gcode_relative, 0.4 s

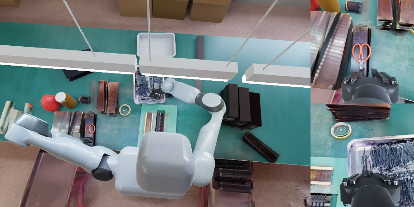R 539 71 72, 4 46 -89, 100 5 6, 4. L 164 477 103, 34 8 -94, 23 -97 0, 21. Camera 32 -9 1386, 32 2 -95, 8 -100 1

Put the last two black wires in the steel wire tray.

T1 G91 G1 X-2.5 Y16.9 Z-30.9 A0.0 B0.0 C0.0 S0.0
T2 G91 G1 X0.0 Y0.0 Z0.0 A0.0 B0.0 C0.0 S22.1
